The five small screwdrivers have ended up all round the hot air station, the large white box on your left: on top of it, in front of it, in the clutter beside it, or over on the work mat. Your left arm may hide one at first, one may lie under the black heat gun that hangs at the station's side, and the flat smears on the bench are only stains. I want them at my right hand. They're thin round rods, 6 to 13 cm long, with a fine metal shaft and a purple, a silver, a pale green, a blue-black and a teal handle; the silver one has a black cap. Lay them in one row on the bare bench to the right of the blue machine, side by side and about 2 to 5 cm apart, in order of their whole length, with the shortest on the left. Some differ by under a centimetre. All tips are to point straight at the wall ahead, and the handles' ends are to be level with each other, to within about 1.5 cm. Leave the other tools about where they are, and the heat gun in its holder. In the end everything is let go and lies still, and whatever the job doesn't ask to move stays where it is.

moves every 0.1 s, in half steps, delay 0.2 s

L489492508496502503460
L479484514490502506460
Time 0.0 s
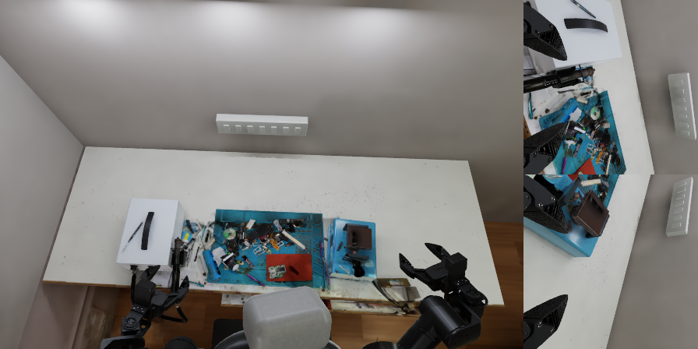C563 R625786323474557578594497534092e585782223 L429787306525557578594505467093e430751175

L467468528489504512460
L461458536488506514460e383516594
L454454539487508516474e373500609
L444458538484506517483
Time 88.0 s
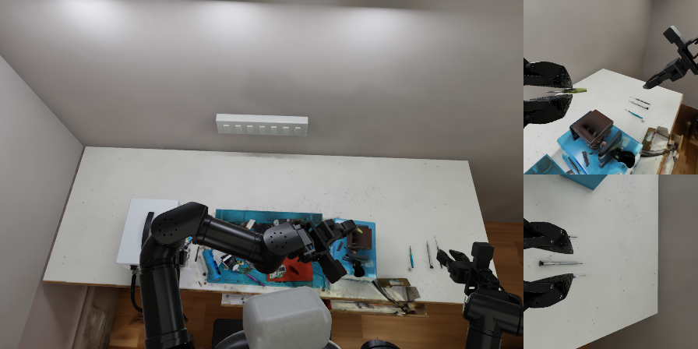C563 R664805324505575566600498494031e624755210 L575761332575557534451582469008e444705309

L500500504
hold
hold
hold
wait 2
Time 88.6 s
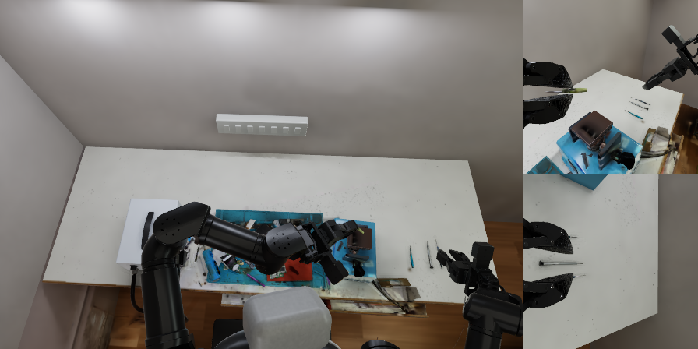C563 R664805324505575566600498494031e624754210 L575761332575557534451582470008e445704309

R491478509504496497500e506492497
R463424528511482492500e519466485
R412358551522460484500e536434474
R342322559525440482500e544408471
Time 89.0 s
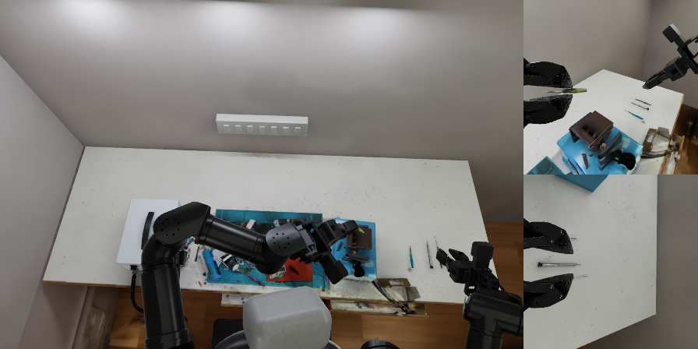C563 R662802325504573568600498497031e625752209 L575761332575557535451582470008e445704309

R262334544522426484500e548394482
R204368514516418490500e544392498
R192414472507418499500e536404512
R238452444500432504500e526426520
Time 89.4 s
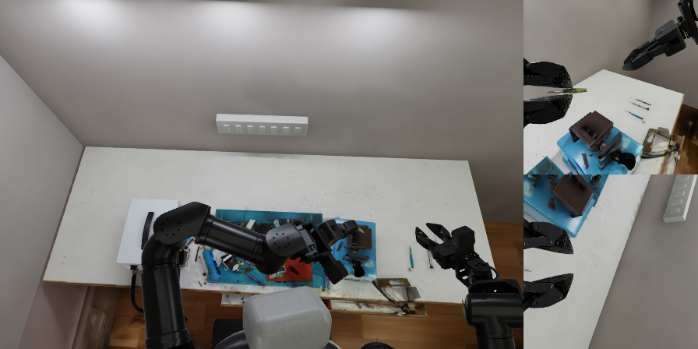C563 R624768336478561576591486538031e633736205 L575761332575557535451582470008e445704309

R334480447498458504500e515456515
R434496475500482500500e504482505
R488502493
hold
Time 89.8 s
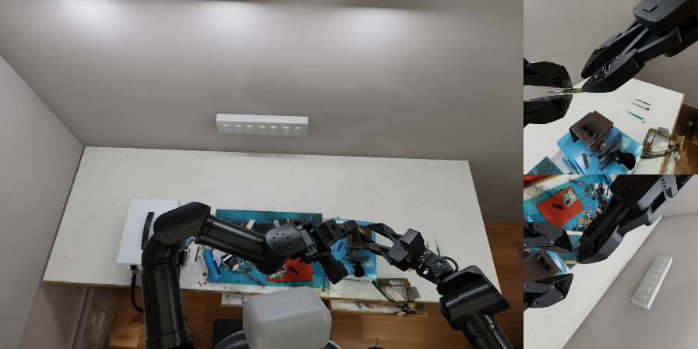C563 R579758328448559562569486571031e638722208 L575761332575557535451582470008e445704309

hold
hold
R499502502500500500494
R498506504500500500494
R500508504500500500495
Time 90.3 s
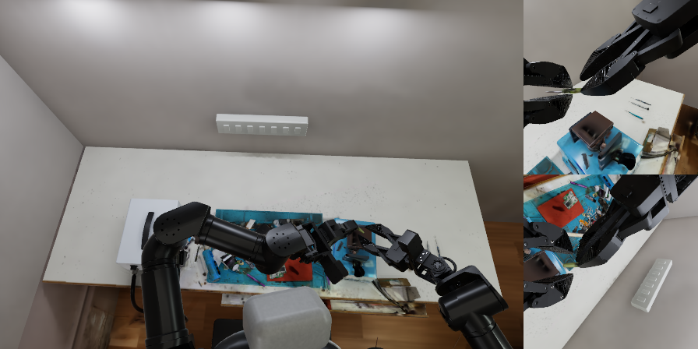C563 R578759327448559561568486572031e638722208 L575761332575557535451582470008e445704309

R500510504
R499510506
R499508506
R499508506
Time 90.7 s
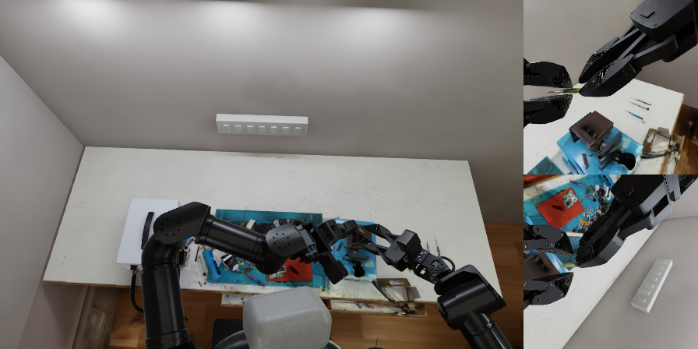C563 R578760328447559562568486572026e638722209 L575761332575557535451582470008e445704309

R499508506
R500510504
R500506504
R501504503500500500474
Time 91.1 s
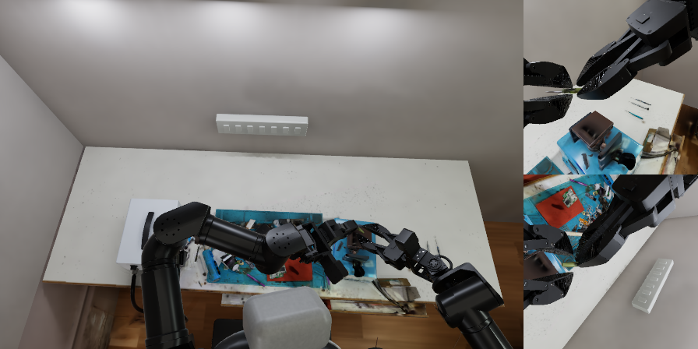C563 R578761329447559561568486572026e639721210 L575761332575557535451582470008e445704309

R501502503500500500474
R502502501497500501481
R502502501498500499492
R502502501500502500492
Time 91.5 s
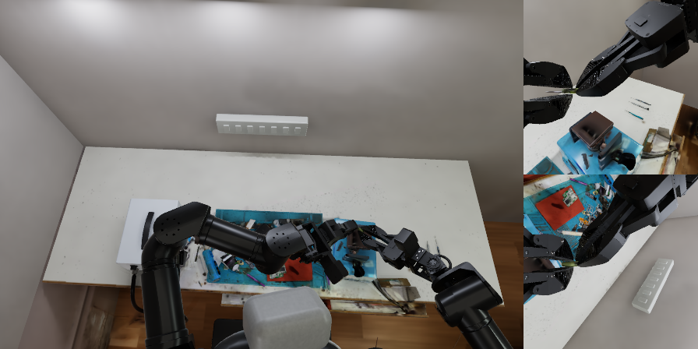C563 R578762330447559561568486572008e639721210 L575761332575557535451582470008e445704309

R502502501500502500492
hold
hold
hold
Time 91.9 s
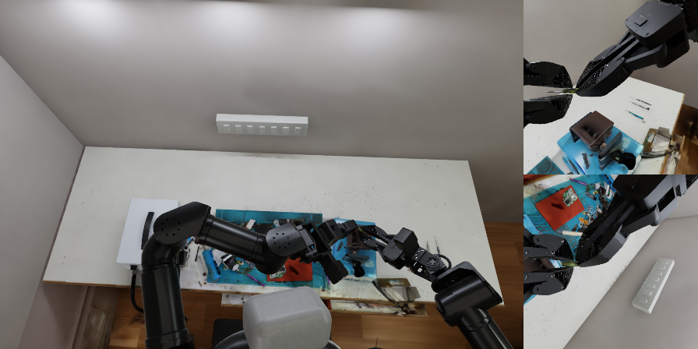C563 R578762330447559561568486572008e639721210 L575761332575557535451582470008e445704309

L501498498501500498522
L501498498501500498522
L488490489500500500519
R496498500 L476484481499500502508
R496498500 L474460477
R496498498 L475446478
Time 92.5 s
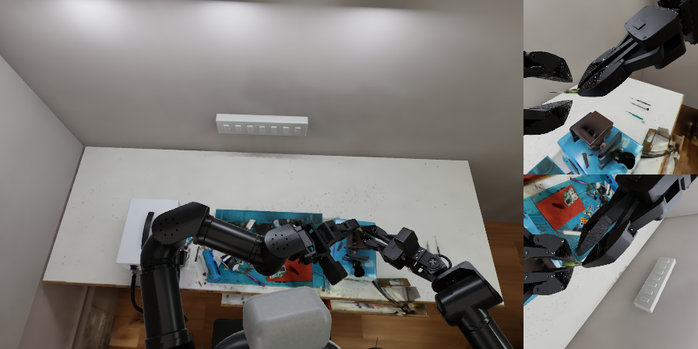C563 R578763330448559561569487571008e639721210 L574760331575557535452582470028e444703309

L487460491
L496484498
L498502499
hold
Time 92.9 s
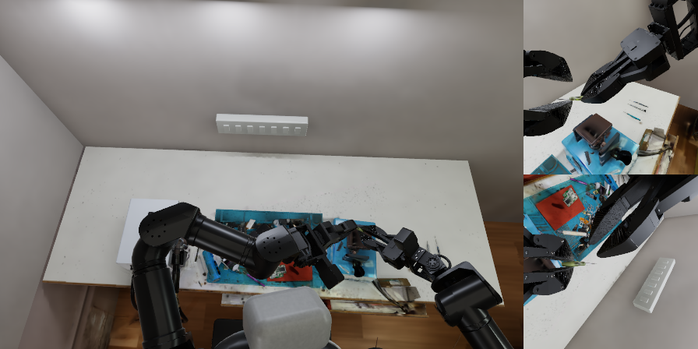C563 R578763330448559561569486571008e639721210 L570752328575557535451582471029e440699308

hold
R529508509500508500492e497508492
R605534528499532502492e487532473
R696580535498560504492e469566452
R748638513491578509492e451598443
R739698472482584513492e433620451
